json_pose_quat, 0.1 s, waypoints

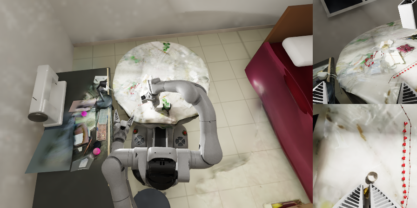R 467 57 19, -1 0 -100, 95 31 -1, 9. L 364 263 122, 94 1 -35, -11 -94 -31, 119. Camera -163 20 1300, 46 1 -89, 3 -100 0
{"right": {"position": [0.467, 0.057, 0.019], "rotation": [0.004, -0.588, -0.809, 0.000], "gripper": 0.009}, "left": {"position": [0.364, 0.263, 0.122], "rotation": [0.099, -0.810, 0.134, -0.562], "gripper": 0.119}}

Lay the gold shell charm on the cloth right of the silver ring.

{"right": {"position": [0.466, 0.056, 0.016], "rotation": [0.002, -0.588, -0.809, 0.000], "gripper": 0.021}}
